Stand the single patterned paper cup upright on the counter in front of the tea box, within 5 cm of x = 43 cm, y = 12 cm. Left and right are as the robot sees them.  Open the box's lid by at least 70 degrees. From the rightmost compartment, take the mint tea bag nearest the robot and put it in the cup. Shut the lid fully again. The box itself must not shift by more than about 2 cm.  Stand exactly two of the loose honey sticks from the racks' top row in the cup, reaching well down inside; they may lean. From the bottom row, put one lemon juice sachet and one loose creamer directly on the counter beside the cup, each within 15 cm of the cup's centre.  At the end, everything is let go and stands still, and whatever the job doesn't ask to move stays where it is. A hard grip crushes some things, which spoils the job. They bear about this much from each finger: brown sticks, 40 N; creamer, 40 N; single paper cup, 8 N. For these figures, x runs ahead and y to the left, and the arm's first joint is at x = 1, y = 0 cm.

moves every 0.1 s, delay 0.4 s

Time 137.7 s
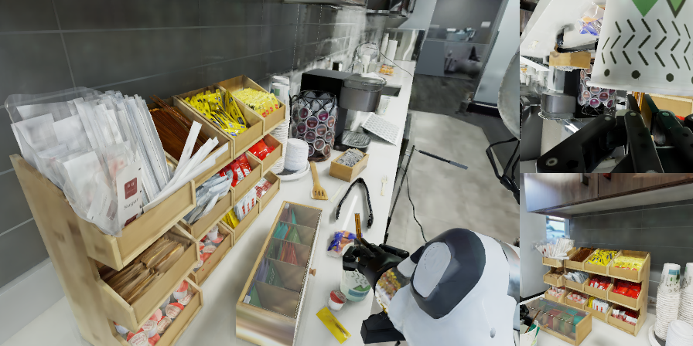C529 R557611377497532595401509494010e613491354

R503497503503501498490
R503496503504500498490
R504496503504500498490
R504497502503500498490
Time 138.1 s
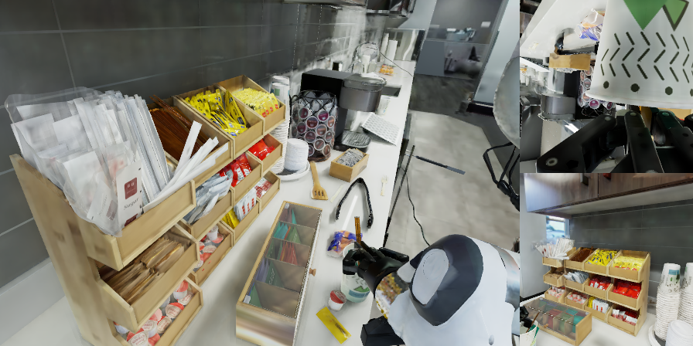C529 R557613376496532595401509493010e611492353

R503499501
R502499501
hold
hold
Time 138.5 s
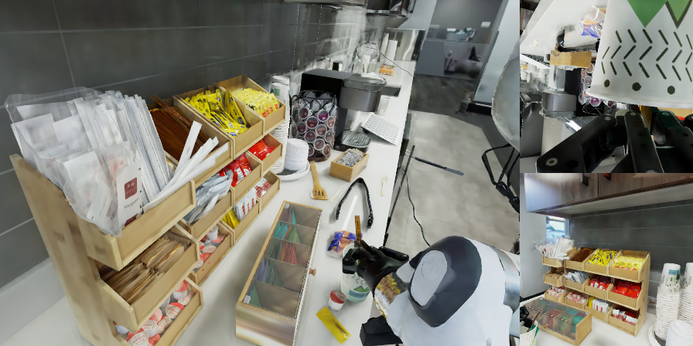C529 R557612377497530595401509494010e611492353

hold
hold
R501499499500500500518
R501499499500500500518
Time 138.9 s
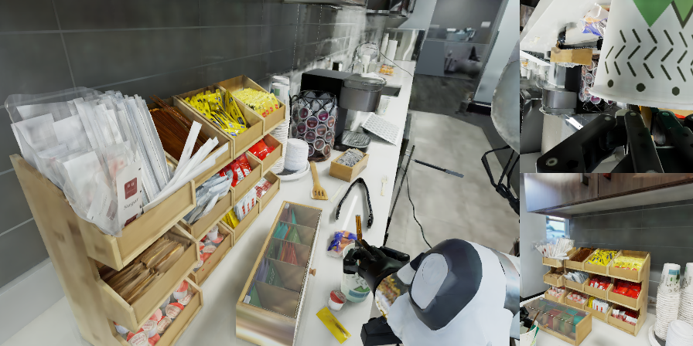C529 R557612377497529596401510494010e610492353

R501498499500500500518
R501497498500500500510
R501485490
R501473483
R501455477494501501500
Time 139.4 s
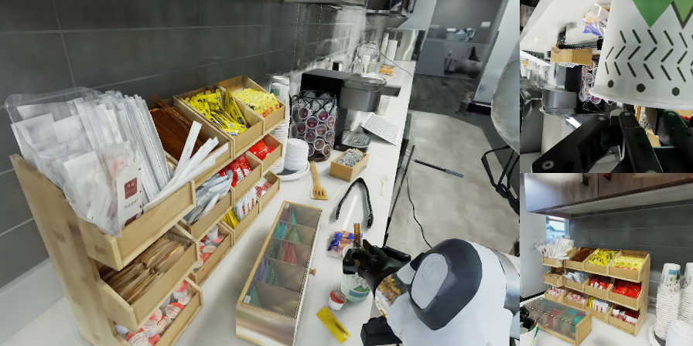C529 R557612377497529596401510494023e610492353

R500440476489501502500e587457450
R500427479482500503500
R499416484479499505500
R501431493486498506500
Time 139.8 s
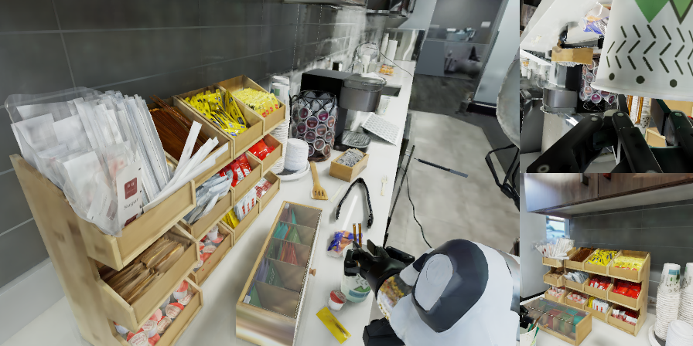C529 R558610374498530595401511494029e613491351

R501446503494497508500
R505470507499497506500
R508493506
R506504505
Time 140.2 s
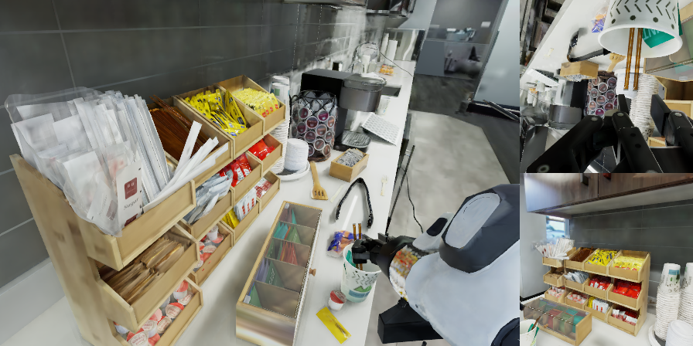C529 R557596365502548588401512496029e634481339

R504506503
R502503502
hold
R500497500
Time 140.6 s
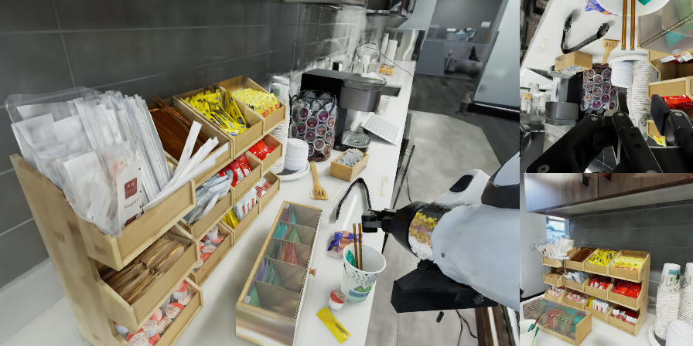C529 R557584366497549587400506494029e652479329

R500497500
hold
hold
hold
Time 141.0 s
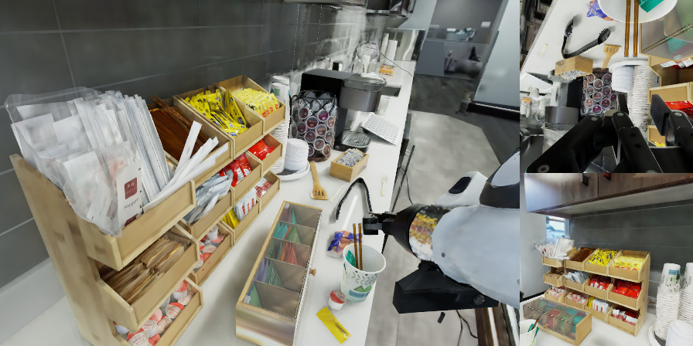C529 R558586366497550586400506493029e653479329

hold
hold
hold
hold
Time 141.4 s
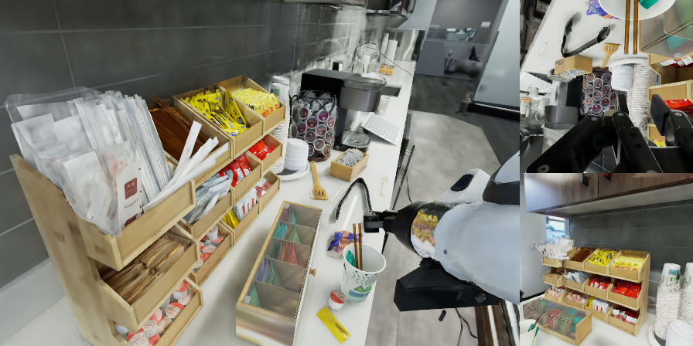C529 R558585367497550586400506493029e654479328

hold
hold
hold
hold
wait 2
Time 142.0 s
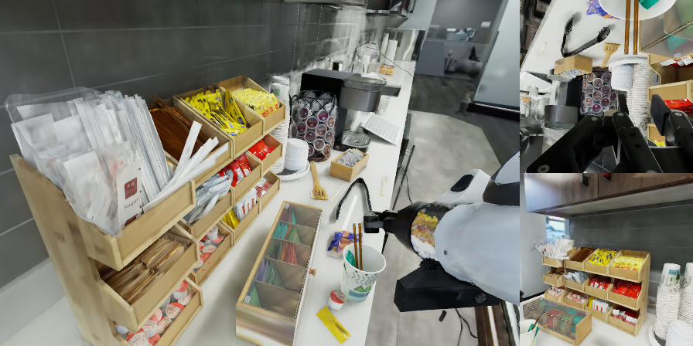C529 R558585366497550587400506493029e654479328

hold
hold
hold
hold
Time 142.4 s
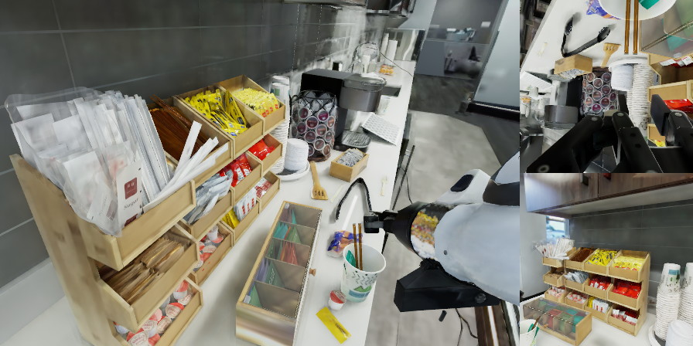C529 R558585366497550587400506493029e654479328

done
